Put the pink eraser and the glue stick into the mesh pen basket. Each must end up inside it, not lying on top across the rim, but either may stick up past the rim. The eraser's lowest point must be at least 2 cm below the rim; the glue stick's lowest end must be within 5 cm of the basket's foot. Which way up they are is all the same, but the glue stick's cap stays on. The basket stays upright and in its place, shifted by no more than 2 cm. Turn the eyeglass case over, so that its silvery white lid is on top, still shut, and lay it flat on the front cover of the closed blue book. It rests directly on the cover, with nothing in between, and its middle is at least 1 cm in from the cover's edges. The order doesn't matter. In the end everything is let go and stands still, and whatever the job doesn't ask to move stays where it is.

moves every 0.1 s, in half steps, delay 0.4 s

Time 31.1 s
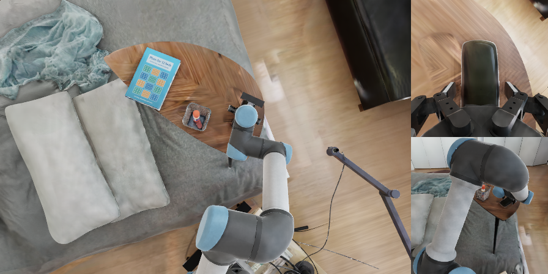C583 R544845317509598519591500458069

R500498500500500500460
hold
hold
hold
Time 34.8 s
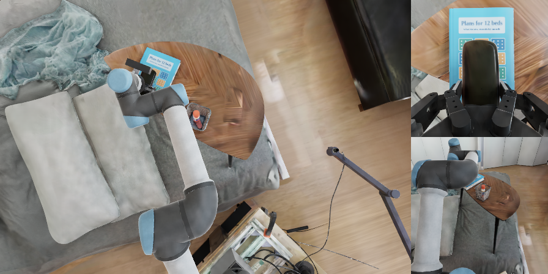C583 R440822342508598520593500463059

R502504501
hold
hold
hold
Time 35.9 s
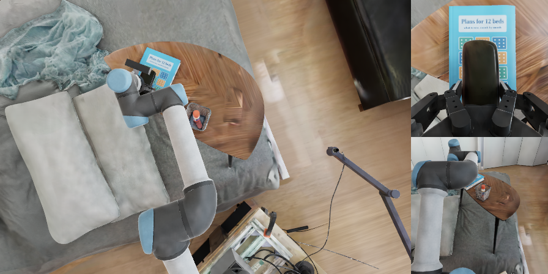C583 R439824342508598520593500462059

R508554497
R505548498
R503536497
R503524499
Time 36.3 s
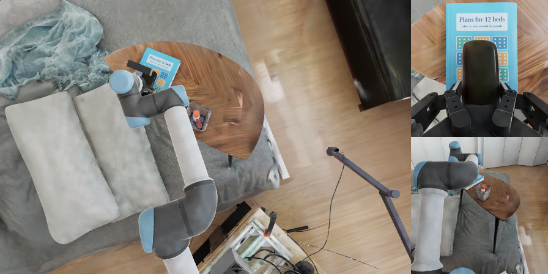C583 R440829342508598520593500462059

R503516499498500499526
R503510499498500499526
R503508499498500499526
R503504499498500499526
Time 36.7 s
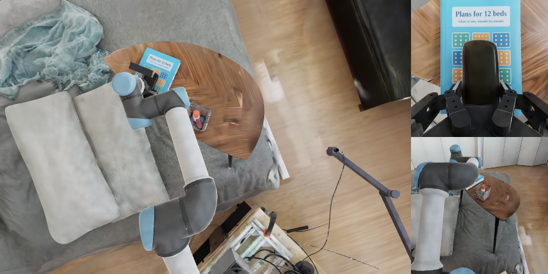C583 R441834342508598520593500462059

R503502499500500500524
R503502499500500500508
R500498496507500498500
R498496493513500494500
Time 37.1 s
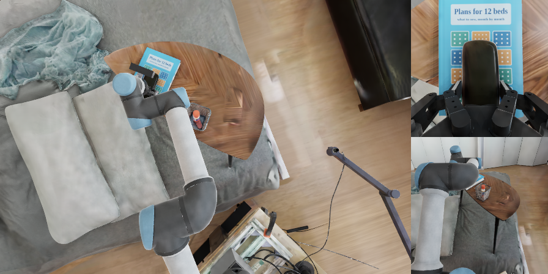C583 R441835342508598520593500463077

R494490483535500488500
R487482473553500480500
R483476468575500471500
R480472462593500465500
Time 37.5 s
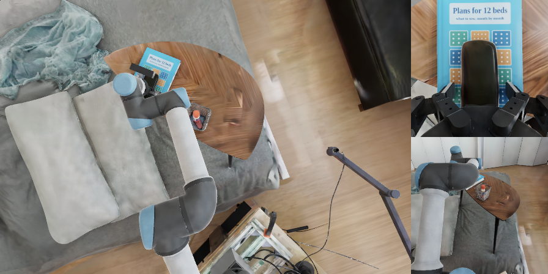C583 R441836342509598520593500462085

R484472464603500461500
R485474466611500457500
R490478470614500456500
R492486471614500456500
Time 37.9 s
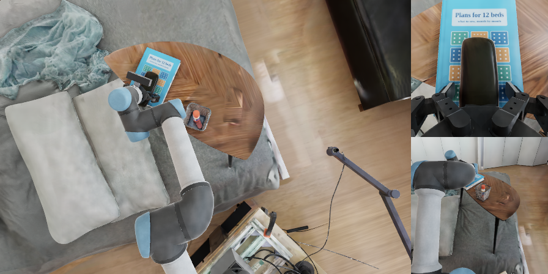C583 R440836339518589542593499463085

R496494473608502458500
R496498471603502461500
R499502474583502468500
R501504475565502476500
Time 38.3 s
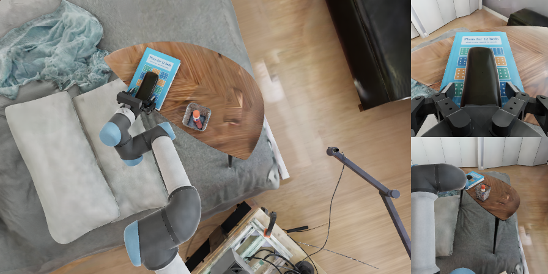C583 R438833338530556577593499464085

R502506479543502484500
R499504485525502490500
R497502490515500495500
R496500494507500498500
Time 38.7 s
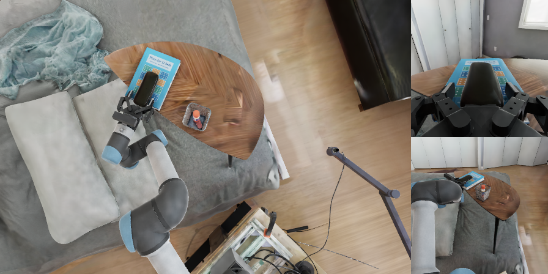C583 R438832336536521591593499464085

R495500496
R495498496
R496498499
hold
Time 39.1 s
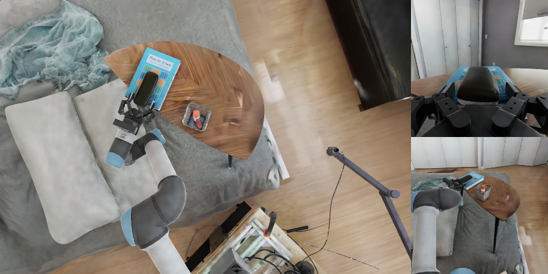C583 R438833334537505593593500463085

hold
hold
hold
R500500500500500500460
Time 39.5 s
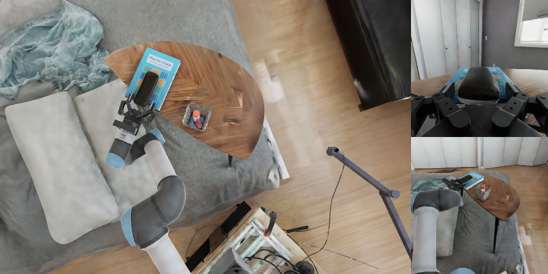C583 R438833334537505593593500463085

R500500500500500500460
R500500500500500500460
hold
R500500500500500500460
R500500500500500500460
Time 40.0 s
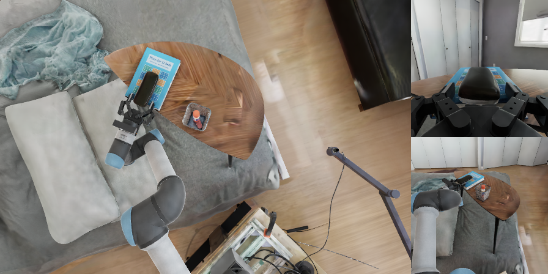C583 R438833334537505593593500463085

R500500500500500500460
R500500500500500500460
hold
hold
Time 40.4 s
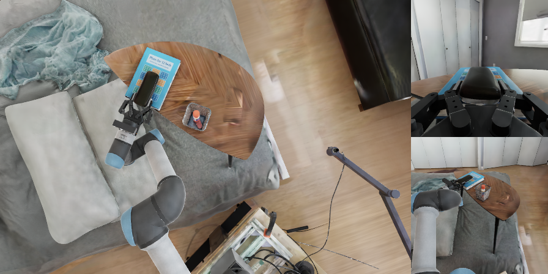C583 R438833334537505593593500463059

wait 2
R500492500498500495490
R500484500496500488490
R500464500488498470490
R500446500482498452490
R500440500470496422490
R500438500458494398490
R500442500449494371490
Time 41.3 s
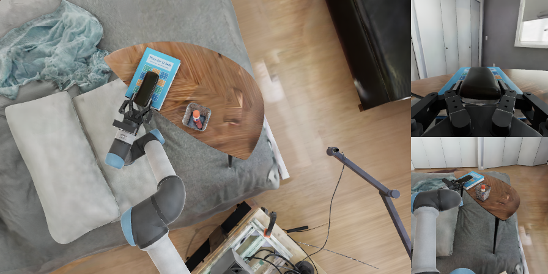C583 R438833334537505593593497463059

R500446500441492353490
R500454500437492341490
R499462502434492333490
R499470502433492328490
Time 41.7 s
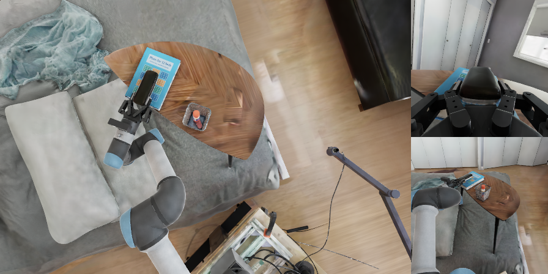C583 R438827334537505593588468466059

R499478502430492325490
R500486500430492321490
R500490500427490317490
R500500500425490312490
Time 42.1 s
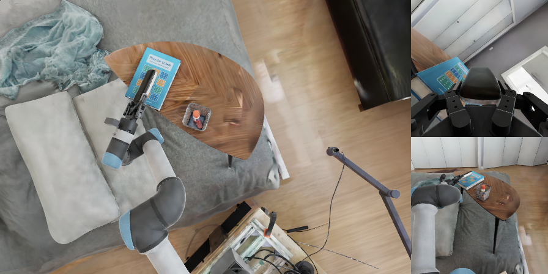C583 R438823334537505593545411487059

R500508500424490308490
R500516500425490310490
R500524500427490313490
R500532500433492330490
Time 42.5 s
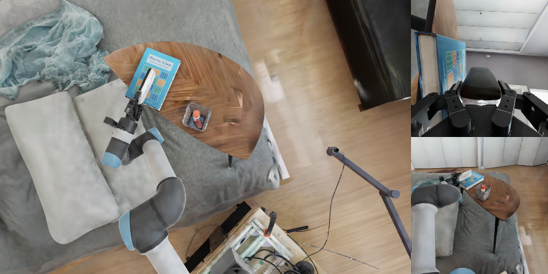C583 R438822334537505593481403513059

R500538500439492348490
R500544500451494378490
R500548500463496408490
R500546500476498439490
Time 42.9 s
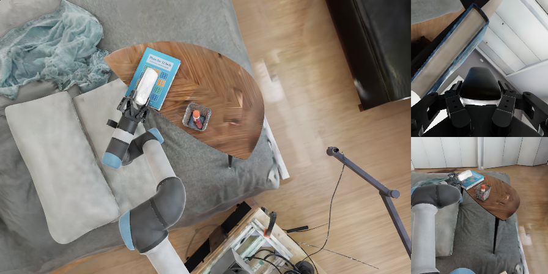C583 R438823334537505593427440532059

R500542500485498460490
R500530500492498476490
R500520500495500485490
R500512500498500493490
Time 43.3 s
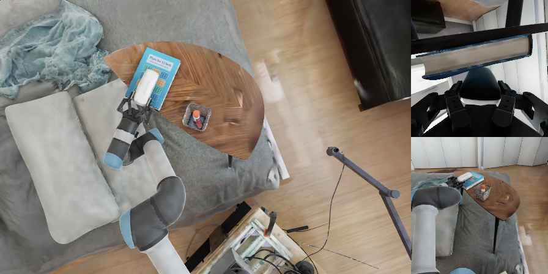C583 R438829334537505593408489537059

R502506501
hold
hold
hold
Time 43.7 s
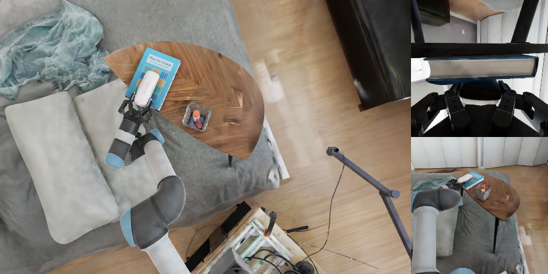C583 R438832334537505593407500537059

hold
R500500500500500500526
R500500500500500500526
R500500500500500500526
R500500500500500500526
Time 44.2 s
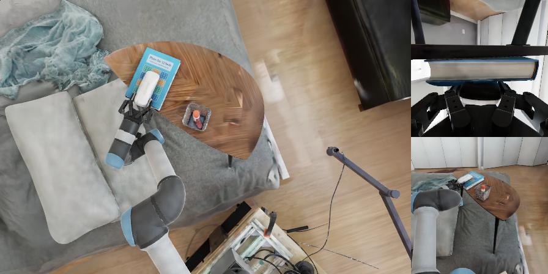C583 R438832334537504593407500537059

R500500500500500500524
R500500500500500500508
R494496487
R490494475
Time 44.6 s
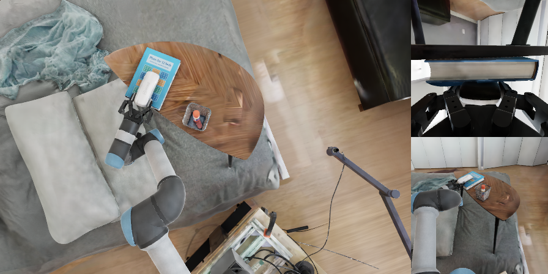C583 R438832334537504593407500537069

R476478441
R464458411
R458426398
R456398393
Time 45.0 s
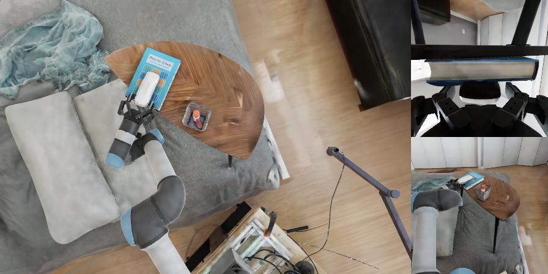C583 R438833333537504593407500537085

R463398408
R471408426
R480432452
R488454470
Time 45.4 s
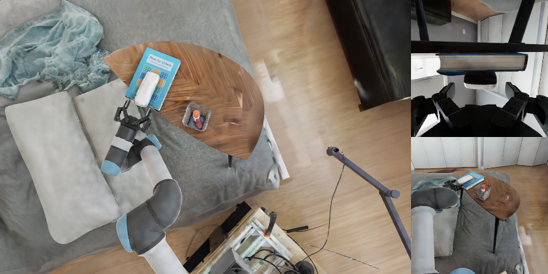C583 R434828323537505593407501537085

R493470484
R495480492
R497486497
R497488497
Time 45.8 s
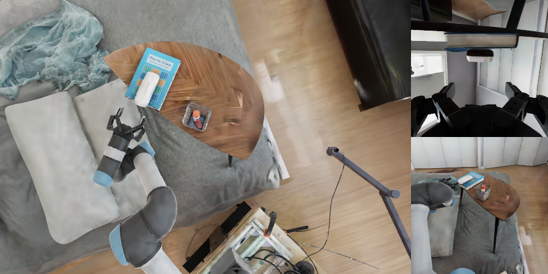C583 R431819315537505593407501537085

R498490499
R498494499
hold
hold
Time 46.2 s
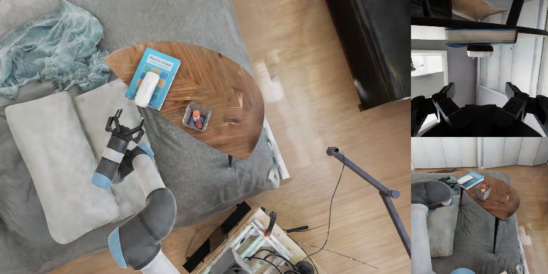C583 R430817314537504593407500537085

hold
hold
hold
hold
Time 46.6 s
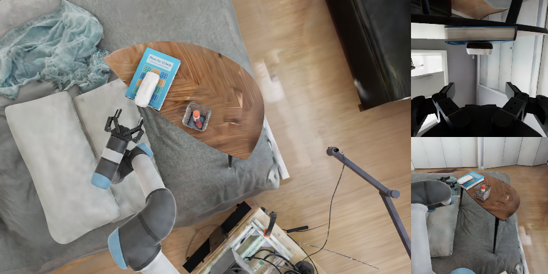C583 R430816314537504593407500537085

hold
hold
hold
hold
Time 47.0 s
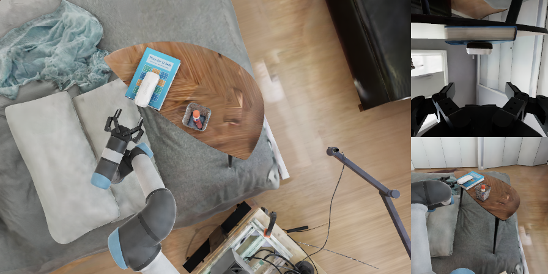C583 R430816314537504593407500537085

hold
hold
hold
hold
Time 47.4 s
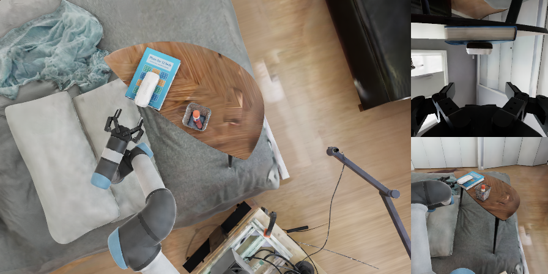C583 R430816314537504593407500537085

hold
hold
hold
hold
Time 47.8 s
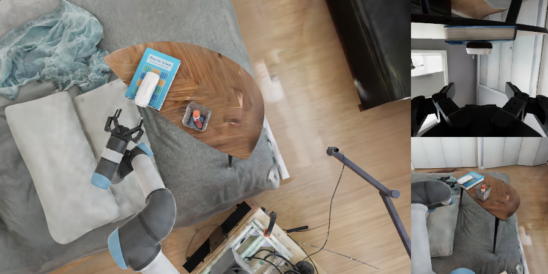C583 R430816314537504593407500537085

done
